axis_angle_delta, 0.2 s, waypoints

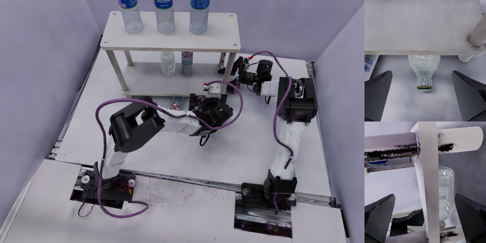R 485 -118 73, 33 93 -18, -7 -16 -98, 88. L 352 -48 70, 94 8 -34, 7 -100 -2, 88. Camera -138 25 828, 46 2 -89, 8 -100 2

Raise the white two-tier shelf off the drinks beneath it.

right position: 0.1 -0.1 -0.6; rotation: -0.40 0.22 -0.89 0.6; gripper: 4.2
left position: -0.1 -0.1 0.0; rotation: -0.46 0.34 -0.82 0.9
